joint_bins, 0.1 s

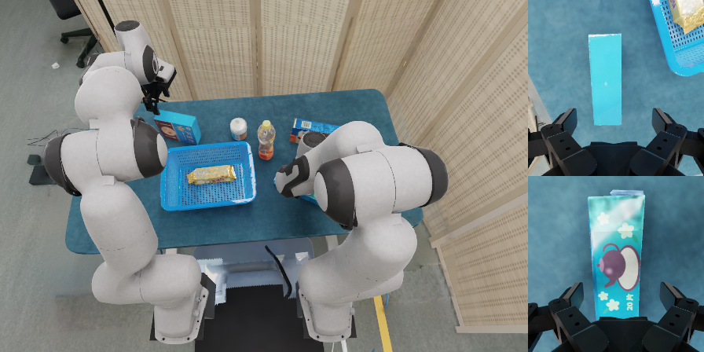R joints 7 4 2 -159 0 163 83, 383 -190 51, 1 0 -100, -88 48 -1, 85. L joints 3 22 5 -97 -2 119 70, 650 343 233, 0 0 -100, -96 26 0, 85. Camera -120 -35 1100, 47 -1 -89, -1 -100 0

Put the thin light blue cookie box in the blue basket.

128 130 128 128 127 130 129 135 128 128 128 128 128 128 128 255
